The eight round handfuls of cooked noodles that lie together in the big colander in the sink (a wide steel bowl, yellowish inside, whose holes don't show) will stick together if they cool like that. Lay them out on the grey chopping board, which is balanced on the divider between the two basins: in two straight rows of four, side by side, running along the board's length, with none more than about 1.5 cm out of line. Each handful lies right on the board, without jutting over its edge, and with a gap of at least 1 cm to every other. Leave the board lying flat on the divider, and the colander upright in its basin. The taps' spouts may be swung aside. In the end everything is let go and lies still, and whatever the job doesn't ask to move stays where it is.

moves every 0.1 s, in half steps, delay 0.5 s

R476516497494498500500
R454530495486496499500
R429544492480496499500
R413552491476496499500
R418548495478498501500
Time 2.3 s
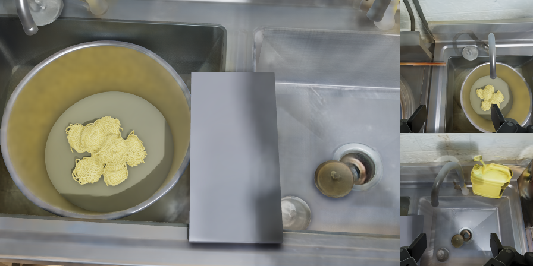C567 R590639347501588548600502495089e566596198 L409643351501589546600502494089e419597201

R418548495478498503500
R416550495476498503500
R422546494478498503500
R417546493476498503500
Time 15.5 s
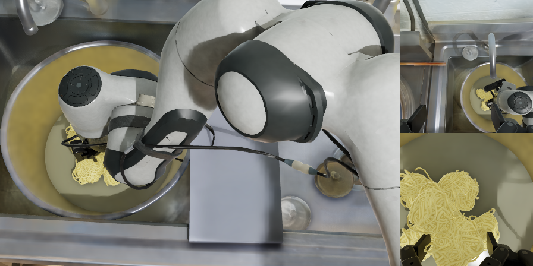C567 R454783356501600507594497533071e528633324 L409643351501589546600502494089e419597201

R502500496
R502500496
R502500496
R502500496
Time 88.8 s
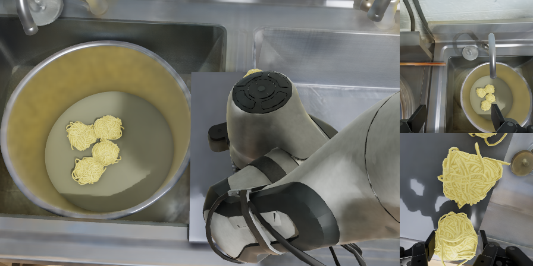C567 R526729307511598484596494527062e561571261 L409643351501589546600502494089e419597201

R493500583500508508500
R492510597502508508500
R491516593500508506500
R487520595500508506508
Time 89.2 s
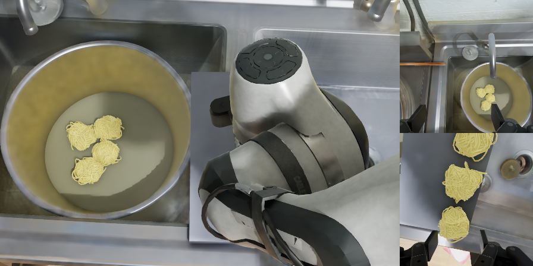C567 R526714312510599489597493524065e567571243 L409643351501589546600502494089e419597201

R487522593500508504508
R487522591500508504507
R488522571498506502500
R488520563498506502500
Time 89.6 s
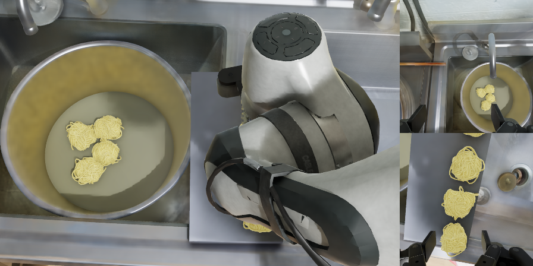C567 R526710322506600495598495518068e567571244 L409643351501589546600502494089e419597201

R489520557498506502500
R491518553498506502500
R493516548498506502500
R493516545498506500500
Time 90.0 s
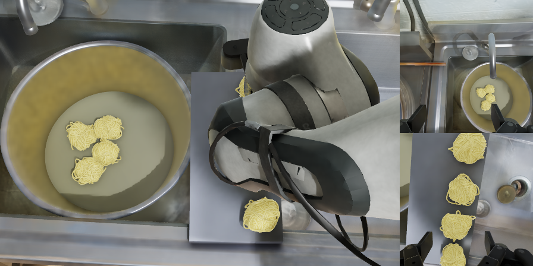C567 R526711333503600499599497515076e565570252 L409643351501589546600502494089e419597201

R492516543498506500500
R492518543
R494518540498504502500
R494520538
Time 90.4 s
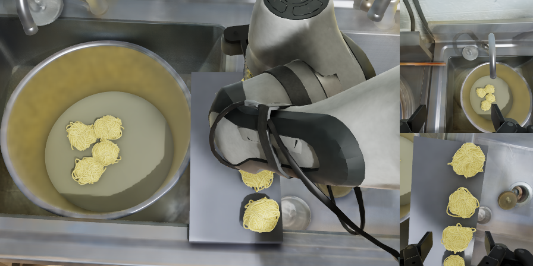C567 R525712339501600500599499513076e564570258 L409643351501589546600502494089e419597201

R496520532
R496518528
R495516524
R495516522
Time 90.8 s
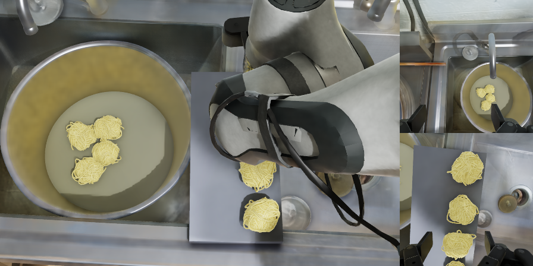C567 R525711342501600501599499511076e564570260 L409643351501589546600502494089e419597201

R497516522
R497516522
R497518518
R497518510494504500500
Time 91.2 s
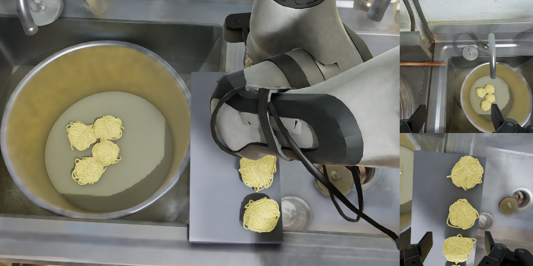C567 R524712344500600502599500510076e564570262 L409643351501589546600502494089e419597201

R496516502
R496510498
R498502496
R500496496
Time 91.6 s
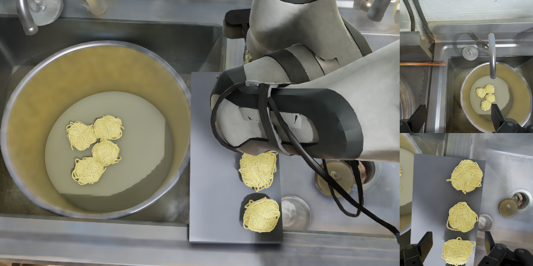C567 R524712346500600502599500510076e563570263 L409643351501589546600502494089e419597201

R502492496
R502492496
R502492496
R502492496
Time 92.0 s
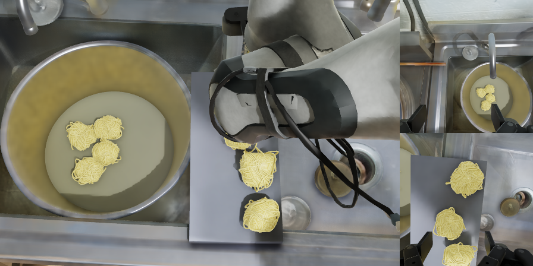C567 R524715347500600499600501509076e563571269 L409643351501589546600502494089e419597201

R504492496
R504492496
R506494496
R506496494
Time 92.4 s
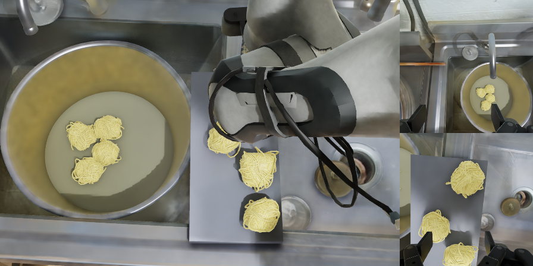C567 R524715347499600499600501509076e563571269 L409643351501589546600502494089e419597201

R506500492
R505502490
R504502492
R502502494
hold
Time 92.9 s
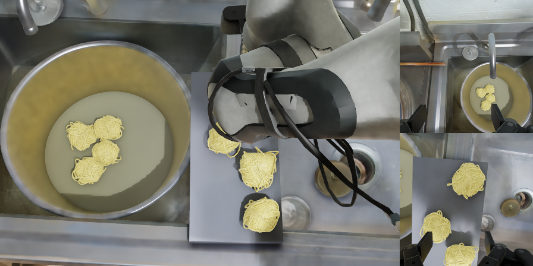C567 R523714348499600500600501509076e563571268 L409643351501589546600502494089e419597201

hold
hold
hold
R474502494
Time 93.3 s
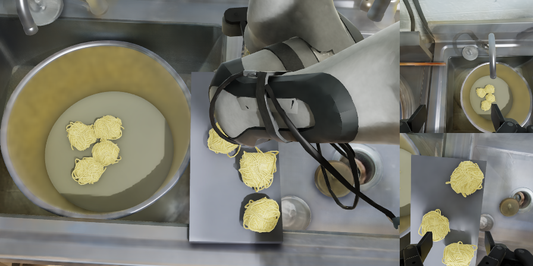C567 R524714347500600500600500509076e563571267 L409643351501589546600502494089e419597201

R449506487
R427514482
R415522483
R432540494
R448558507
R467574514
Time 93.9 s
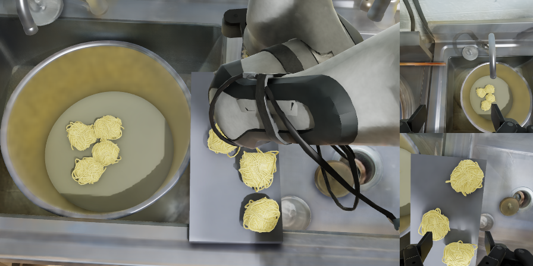C567 R523714346500600500600500509076e563571267 L409643351501589546600502494089e419597201

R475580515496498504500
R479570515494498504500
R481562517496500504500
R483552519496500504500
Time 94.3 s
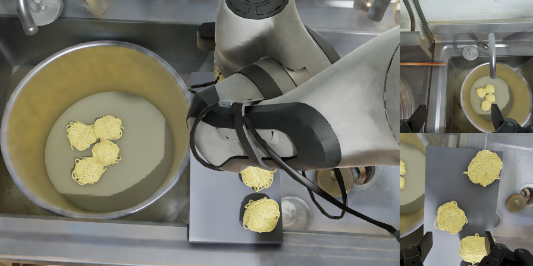C567 R515715342502600501600498508076e561571267 L409643351501589546600502494089e419597201

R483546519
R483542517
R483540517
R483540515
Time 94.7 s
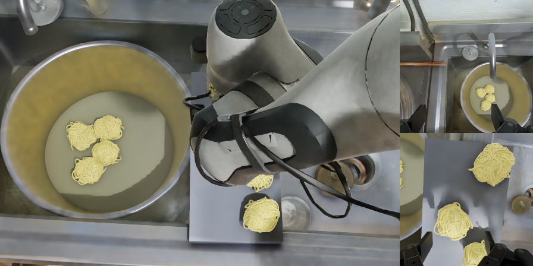C567 R514723341502600501600497509076e560572275 L409643351501589546600502494089e419597201

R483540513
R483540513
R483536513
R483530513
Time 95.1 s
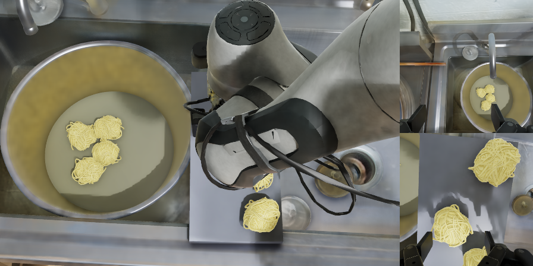C567 R514727341503600501600497509076e560574280 L409643351501589546600502494089e419597201

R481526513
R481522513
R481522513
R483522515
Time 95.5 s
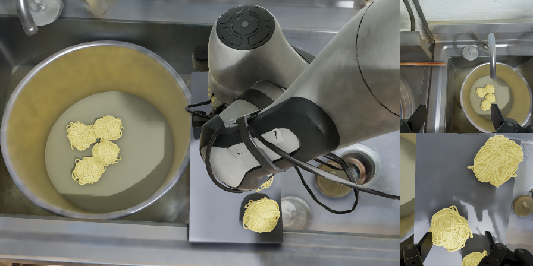C567 R514729341502600501600497509076e560574283 L409643351501589546600502494089e419597201

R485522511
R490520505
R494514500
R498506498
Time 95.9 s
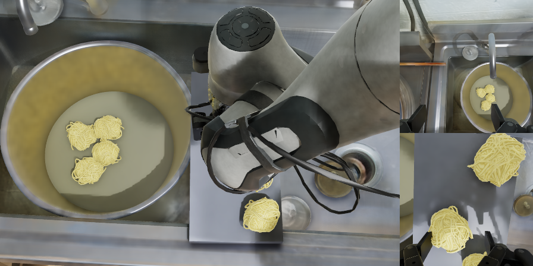C567 R514730341502600501600498509076e559575285 L409643351501589546600502494089e419597201

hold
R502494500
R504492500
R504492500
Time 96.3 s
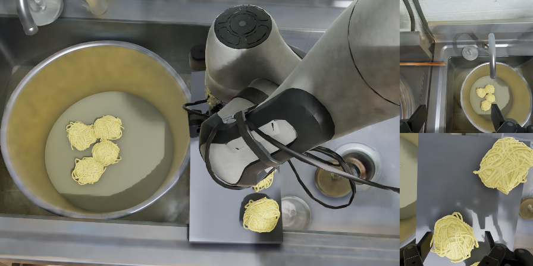C567 R512732343501600500600499509076e559576288 L409643351501589546600502494089e419597201

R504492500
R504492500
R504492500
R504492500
